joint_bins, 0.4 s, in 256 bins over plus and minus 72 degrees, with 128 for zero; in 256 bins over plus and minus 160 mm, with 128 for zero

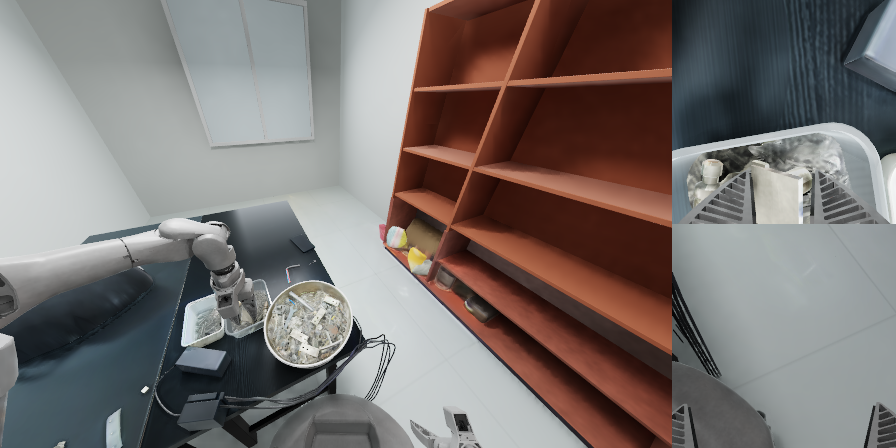R joints -105 -2 6 -117 1 -32 5, 203 -283 -177, 50 -2 -87, 0 -100 2, 119. L joints -3 76 71 -106 24 -39 -72, 410 333 52, -1 0 -100, -35 94 1, 40. Base. Camera 48 23 675, 84 1 -54, 1 -100 0

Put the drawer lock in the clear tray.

128 128 128 128 128 128 128 253 128 128 128 128 128 128 128 117 128 128 128
